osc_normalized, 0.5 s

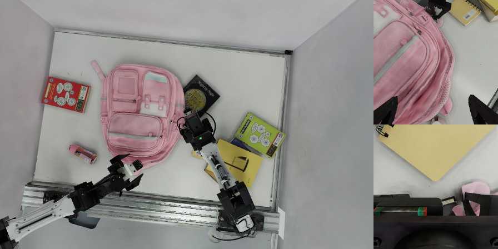R 391 -150 14, 21 13 -97, -52 85 0, 86. L 209 87 140, 44 -44 -78, -77 -63 -8, 96. Camera 357 -126 1174, 4 1 -100, 10 -99 -1

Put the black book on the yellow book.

[0.084, -0.085, 0.008, 0.000, 0.000, 0.000, -0.80, 0.000, 0.000, 0.000, 0.000, 0.000, 0.000, -1.00]
